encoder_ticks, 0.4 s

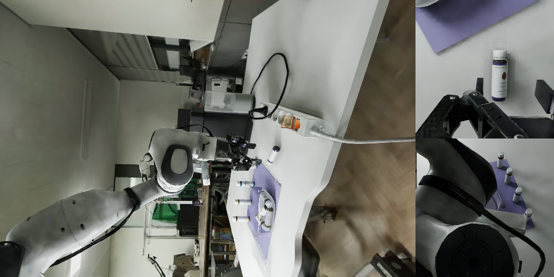R joints -13 35 -2 -111 24 148 71, 615 -146 71, 10 16 -98, 95 -30 5, 65. Camera 50 -497 308, 88 47 -10, -7 -9 -99
1902,2451,2022,787,2322,3737,2859,65

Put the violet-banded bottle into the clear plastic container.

1904,2484,2020,804,2322,3743,2859,48
